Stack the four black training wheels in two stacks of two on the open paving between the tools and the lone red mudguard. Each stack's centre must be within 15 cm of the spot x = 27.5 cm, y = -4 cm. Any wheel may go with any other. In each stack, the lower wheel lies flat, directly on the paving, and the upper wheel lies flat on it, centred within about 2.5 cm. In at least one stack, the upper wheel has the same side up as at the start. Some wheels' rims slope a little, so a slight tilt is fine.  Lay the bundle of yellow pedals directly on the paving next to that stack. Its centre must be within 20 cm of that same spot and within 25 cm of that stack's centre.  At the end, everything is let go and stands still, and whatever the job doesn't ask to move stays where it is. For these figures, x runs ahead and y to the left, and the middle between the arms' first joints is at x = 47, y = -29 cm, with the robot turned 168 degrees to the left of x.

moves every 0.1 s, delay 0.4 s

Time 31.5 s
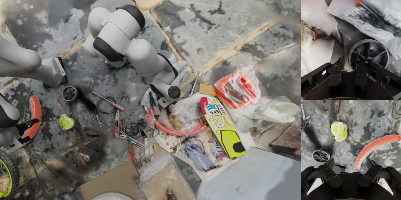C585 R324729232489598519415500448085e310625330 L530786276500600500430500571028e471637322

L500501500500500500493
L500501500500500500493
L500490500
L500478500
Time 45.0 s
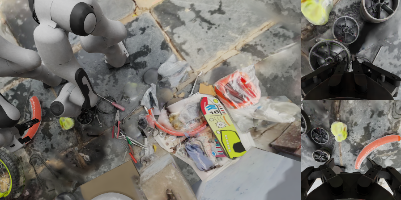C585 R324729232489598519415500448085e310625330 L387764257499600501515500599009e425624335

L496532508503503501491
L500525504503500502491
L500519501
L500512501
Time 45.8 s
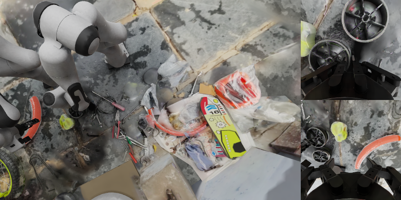C585 R324729232489598519415500448085e310625330 L373776266500600500535501594009e428629320

hold
hold
hold
hold
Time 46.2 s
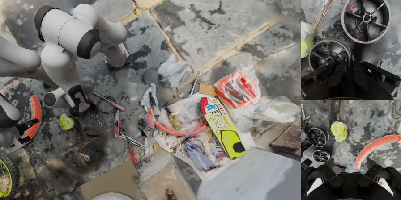C585 R324729232489598519415500448085e310625330 L372777266499600500535500594009e429629318

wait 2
L501499500500500500521
L501499500500500500521
L501498500500500500520
L501497500500500500511
L501485500
L501473501
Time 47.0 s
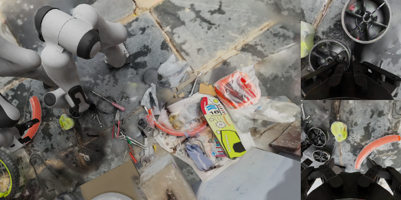C585 R324729232489598519415500448085e310625330 L373777266500600500535500594018e428629318

L508457501
L516458503499502497500
L528447505498503495500
L543447511498503494540
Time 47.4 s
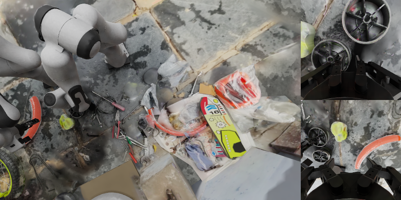C585 R324729232489598519415500448085e310625330 L371776266498600500534500594030e428629320

L554445515497502494540
L553454516496502495540
L546464516497502496540
L531479515498502498535
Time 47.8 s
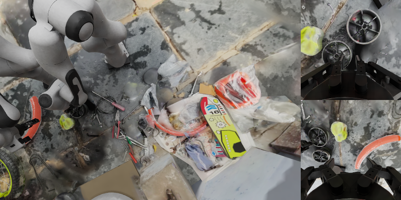C585 R324729232489598519415500448085e310625330 L373763265495600503534499594033e422625339

L518491514500502499527
L509498512501502500519
L505501511502502500510
L504502510
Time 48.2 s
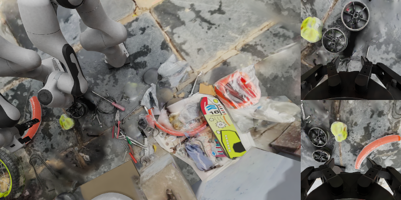C585 R324729232489598519415500448085e310625330 L384751267499600499534501594062e417624360

L504502509
L504501508
L503500505
L502499502
